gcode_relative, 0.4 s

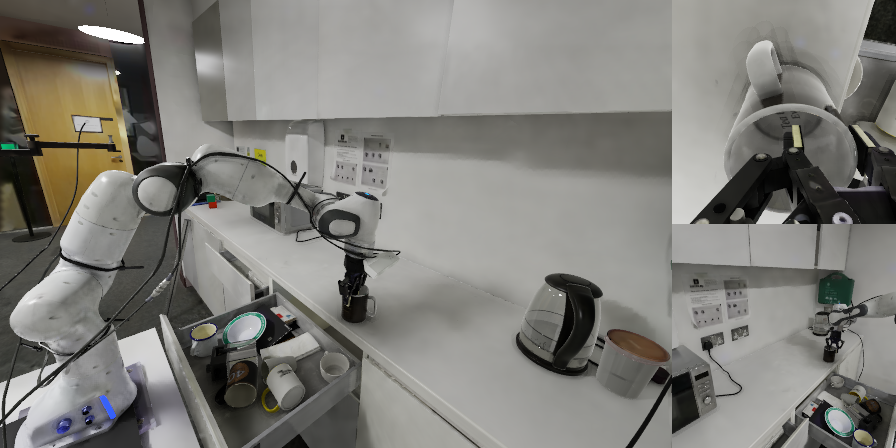R 623 -276 79, -3 7 -100, -99 -17 1, 40. Camera 74 -788 571, 64 70 -31, 74 -67 4

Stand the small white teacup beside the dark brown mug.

G91 G1 X0.4 Y0.3 Z24.4 A0.0 B0.0 C0.0 S39.9
